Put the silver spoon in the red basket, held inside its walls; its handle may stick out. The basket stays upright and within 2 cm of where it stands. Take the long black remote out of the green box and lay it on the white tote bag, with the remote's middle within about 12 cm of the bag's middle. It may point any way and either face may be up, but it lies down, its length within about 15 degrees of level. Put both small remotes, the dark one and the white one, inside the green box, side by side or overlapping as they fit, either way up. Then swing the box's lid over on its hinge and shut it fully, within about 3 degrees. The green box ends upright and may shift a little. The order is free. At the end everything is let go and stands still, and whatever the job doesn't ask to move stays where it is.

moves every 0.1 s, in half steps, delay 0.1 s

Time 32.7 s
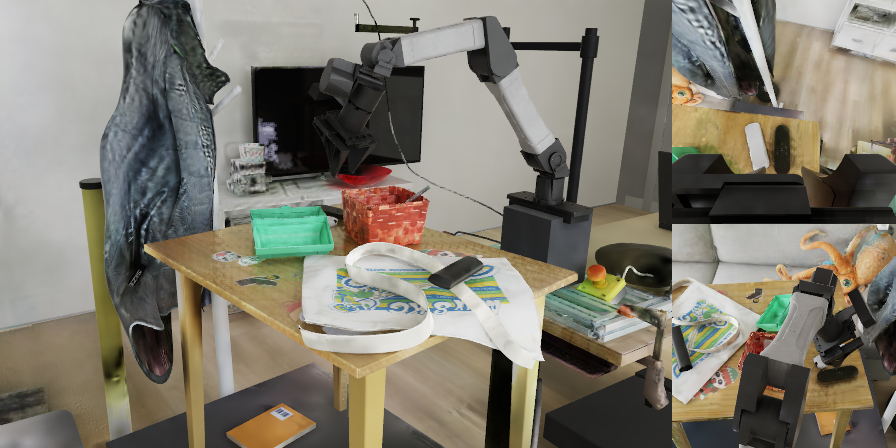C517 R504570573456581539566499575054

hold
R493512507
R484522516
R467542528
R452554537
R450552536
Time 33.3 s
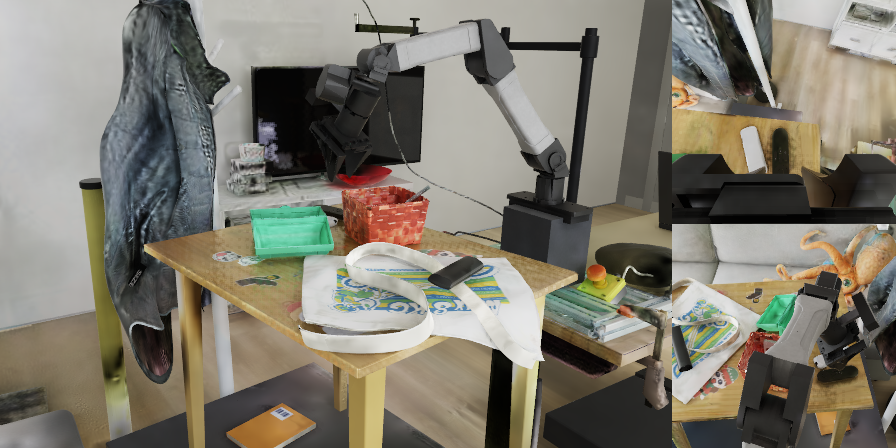C517 R501575577458581541568497574054

R451546527498496503500
R456538517497494505500
R464520502495492507500
R472518497494492505500
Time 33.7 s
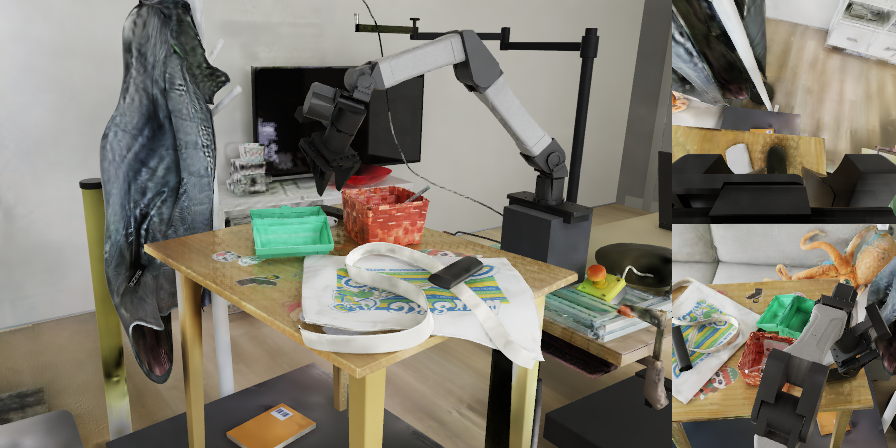C517 R496583583459581543569496572054

R478518497495492504500
R483526496496492502500
R490536497497494500500
R495534497497494498500
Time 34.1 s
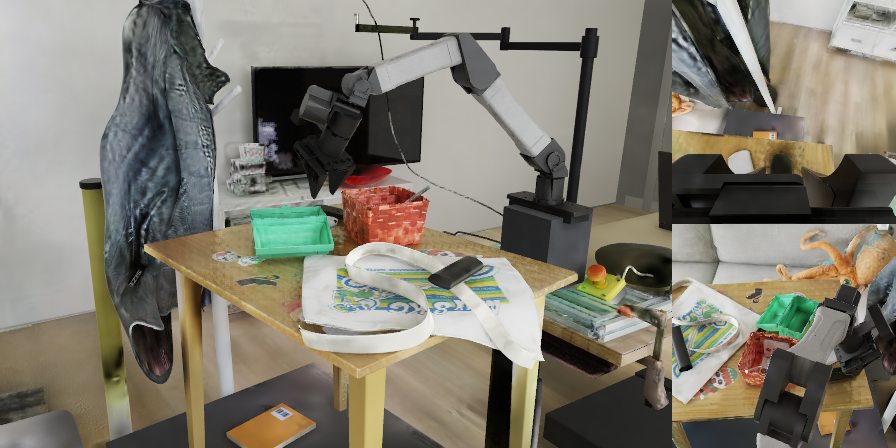C517 R493585583456580542568499573054

R502536497497494498500
R505536496498494496500
R507536497498494496500
R505528496497494498500
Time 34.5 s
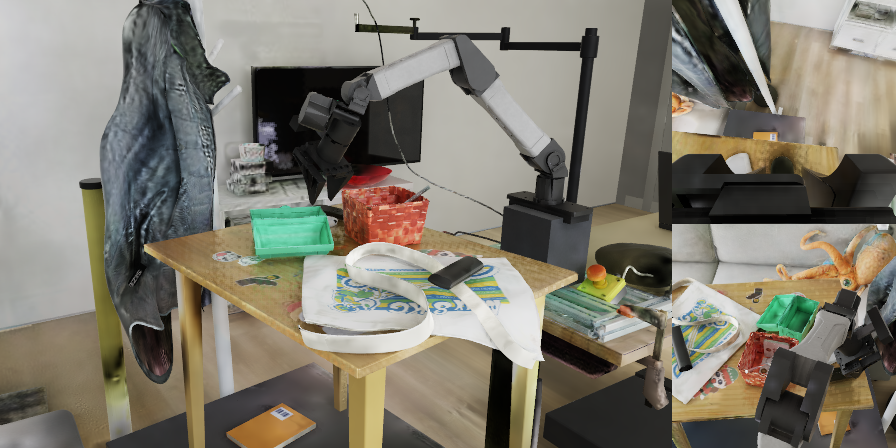C517 R492588583456580542568499573054

R505530496497494498500
R507532497496494495500
R505528496498494496500
R505522496498494496500
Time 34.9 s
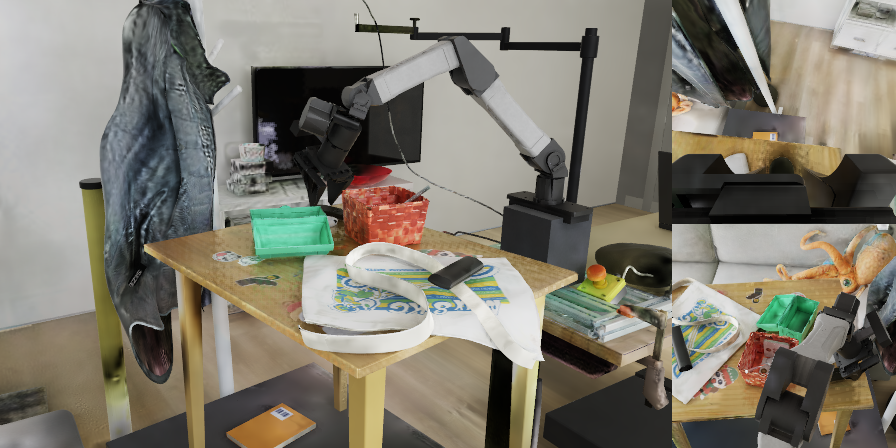C517 R492590583456580541568500574054

R508520496498494496500
R508520496496496495500
R510520497496496495500
R508518496496496495500
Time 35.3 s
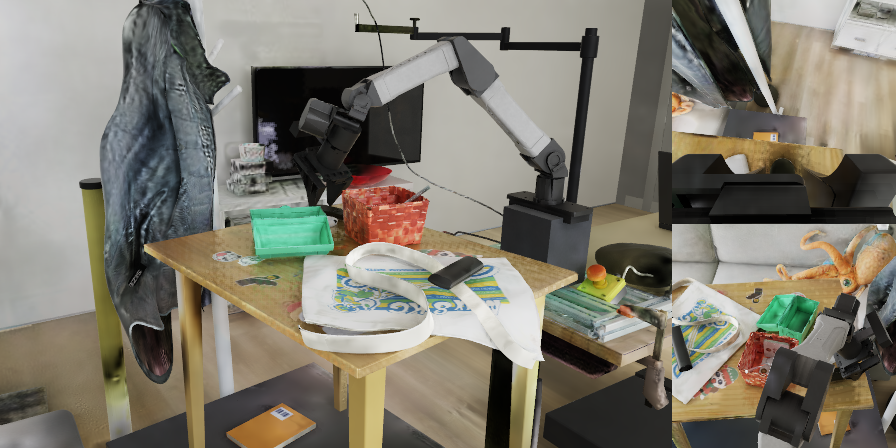C517 R492591583455580541568500574054

R508516499499496494500
R506510499
R503504500
hold
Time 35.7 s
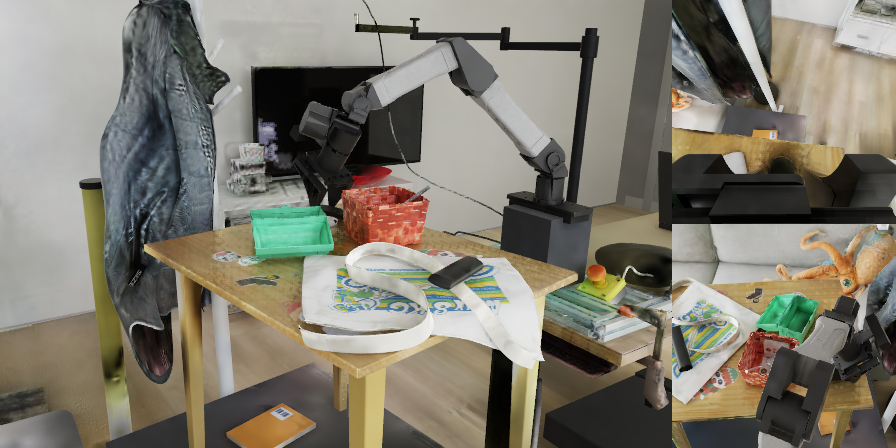C517 R493593582456581540566499575054

hold
hold
R500500500500500500460
R500500500500500500460
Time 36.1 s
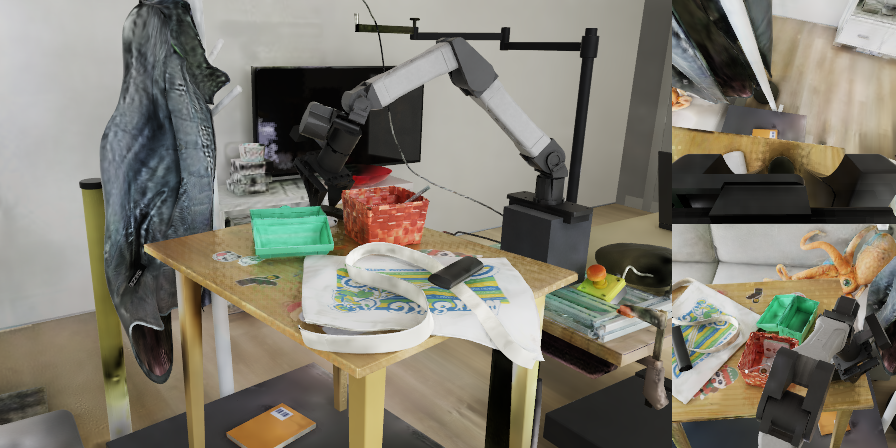C517 R493593582456581539566499575040

R500500500500500500460
R502500501500500500466
R502500501500500500466
R502500501500500500466
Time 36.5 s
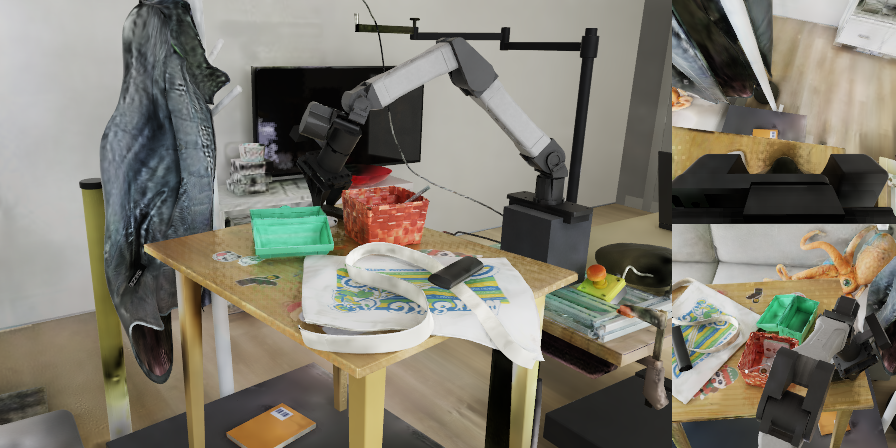C517 R493593582456581539566499575035

R502484501
R502466501
R502430501
R502392501
R493358490501496506490
R488342482500492510490
R492340467500486510490
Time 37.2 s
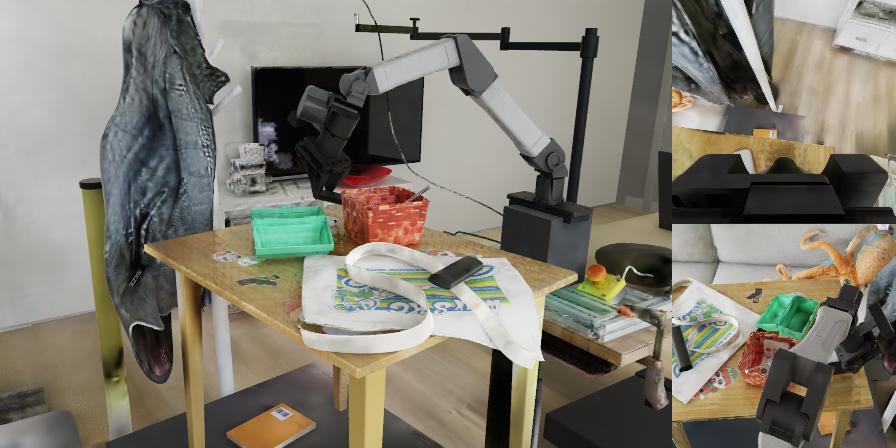C517 R491579582455581539566500576035

R496340460503480510490
R494354439504472515490
R495382425506466516490
R496426419508464513490
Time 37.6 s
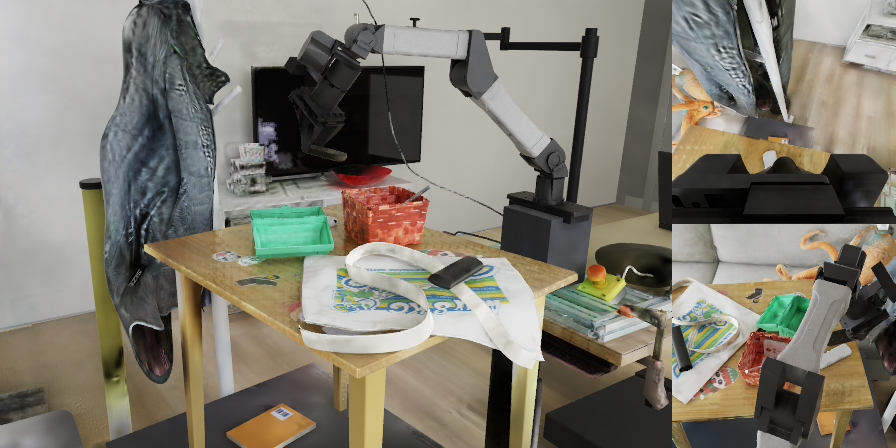C517 R486556577443575535559507581035

R488444420508462516490
R485460438507470515490
R473460434506468519490
R465456426505464523490
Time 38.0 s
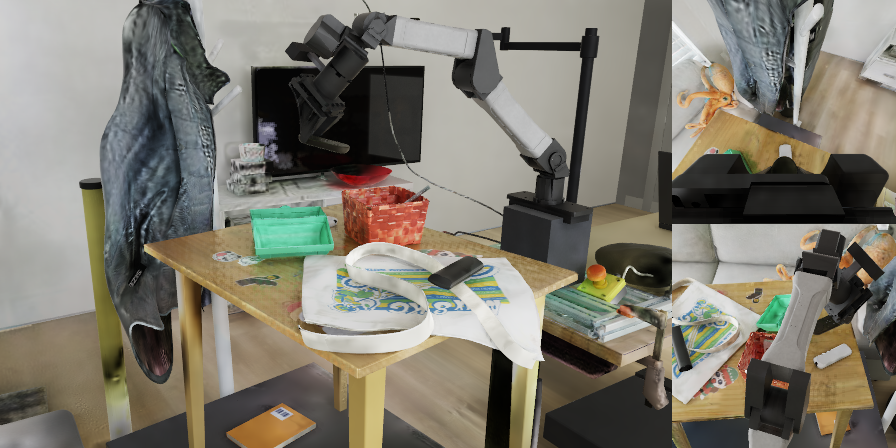C517 R485551564434570526542505591035

R467458432504470522490
R464466420504466522490
R461476413504462522490
R465480426503468520490
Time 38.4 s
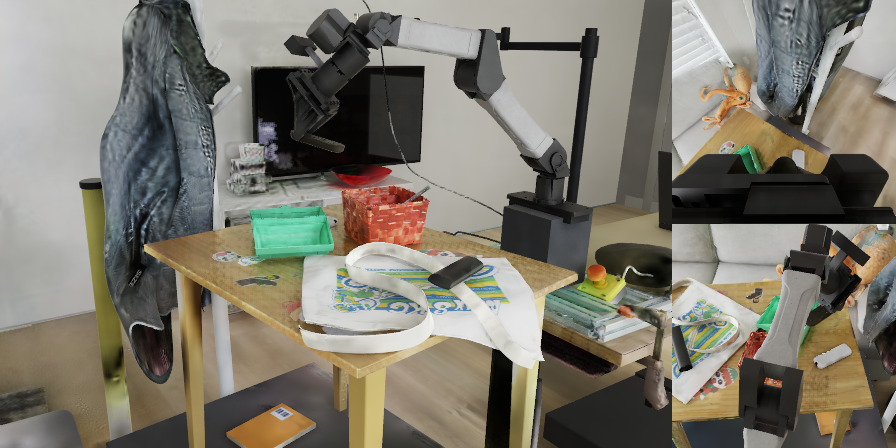C517 R481548554425564517526505596035

R464486420502466521490
R462492416505464521490
R464492423503466520490
R464508420504466518490
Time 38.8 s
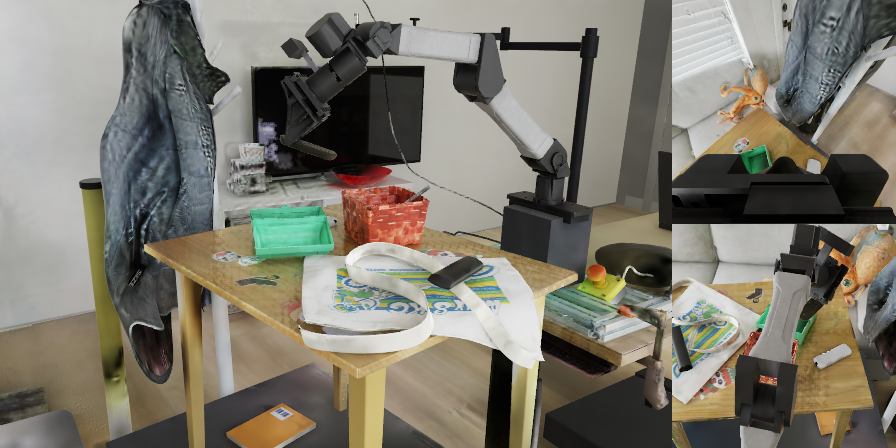C517 R476550544420559505509504600035

R465514418503466517490
R465514421503466517490
R467524422504468515490
R470530425504468515490
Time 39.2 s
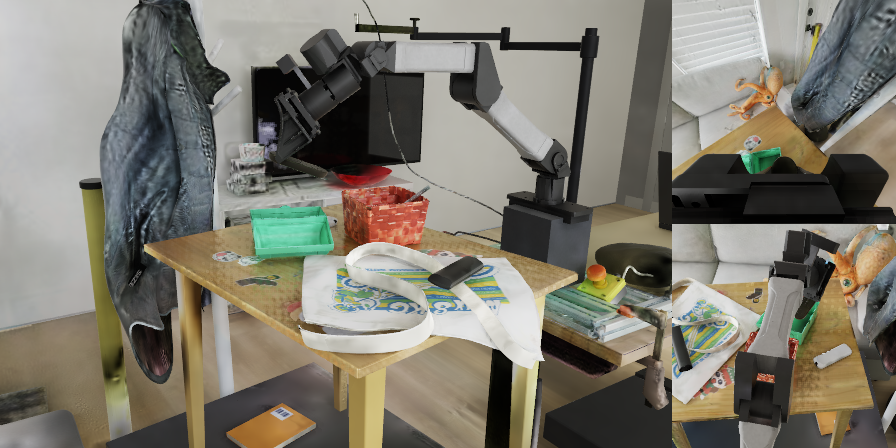C517 R472558534418557495494500600035

R475524438501476516490
R480516452498482516490
R484516467496488512490
R486518478496492512490
